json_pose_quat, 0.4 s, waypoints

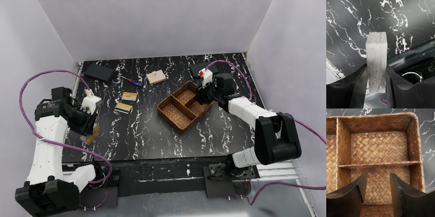R 363 -191 122, 66 51 -55, 61 -79 -1, 36. L 179 318 170, 31 -18 -93, -49 -87 1, 25. Camera -153 11 868, 51 -2 -86, -6 -100 -1
{"right": {"position": [0.363, -0.191, 0.122], "rotation": [0.156, -0.833, -0.281, -0.450], "gripper": 0.036}, "left": {"position": [0.179, 0.318, 0.170], "rotation": [0.050, 0.951, -0.250, 0.176], "gripper": 0.025}}

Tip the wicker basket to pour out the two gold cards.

{"right": {"position": [0.396, -0.223, 0.132], "rotation": [0.169, -0.820, -0.292, -0.462]}, "left": {"position": [0.178, 0.318, 0.171], "rotation": [0.050, 0.951, -0.251, 0.175], "gripper": 0.019}}
